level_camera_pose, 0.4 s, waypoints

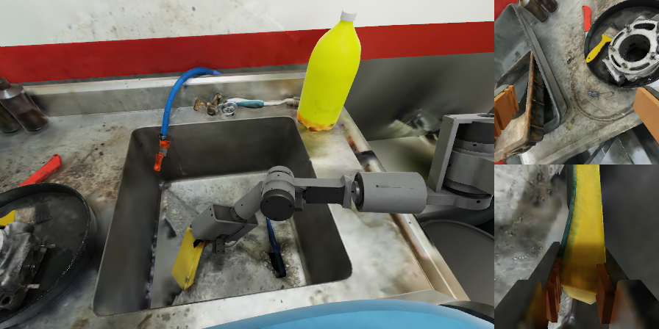R -108 610 226, -63 76 -17, -73 -65 -22, 15. L -508 128 6, -15 77 62, 82 45 -35, 68. Base. Head -11 52. Camera 781, 2 78 63, 100 -2 0
R473653307437576483427435478015 L373532252485577562582545465068 B500500500 E500500

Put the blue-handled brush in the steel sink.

R467666304433572481430430482010 L373532251
